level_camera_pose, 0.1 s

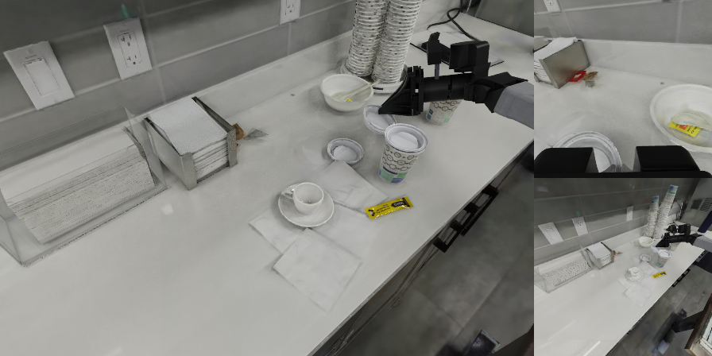R 302 503 696, -91 31 27, 33 16 93, 7. Camera 592, 1 74 68, 100 -2 0
R576626424409531527533516593007

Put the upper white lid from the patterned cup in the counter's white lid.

R574631423407529521526515595001
